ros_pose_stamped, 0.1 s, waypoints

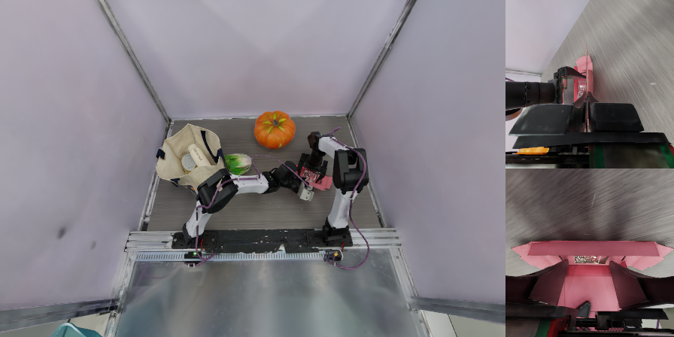R 310 -258 16, -7 2 -100, -38 -92 1, 87. L 241 -223 82, 2 -89 -46, -70 32 -64, 1. Camera -170 16 951, 50 2 -87, -1 -100 -3
right_pose: {position: {x: 0.3102, y: -0.2576, z: 0.0155}, orientation: {x: -0.980, y: 0.196, z: 0.037, w: 0.002}}
right_gripper: {position: 0.0868}
left_pose: {position: {x: 0.2409, y: -0.2228, z: 0.0823}, orientation: {x: 0.330, y: -0.789, z: 0.483, w: 0.188}}
left_gripper: {position: 0.0013}

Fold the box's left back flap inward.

right_pose: {position: {x: 0.3180, y: -0.2568, z: 0.0573}, orientation: {x: -0.979, y: 0.200, z: 0.033, w: 0.005}}
right_gripper: {position: 0.0858}
left_pose: {position: {x: 0.2409, y: -0.2228, z: 0.0823}, orientation: {x: 0.332, y: -0.788, z: 0.482, w: 0.189}}
left_gripper: {position: 0.0000}
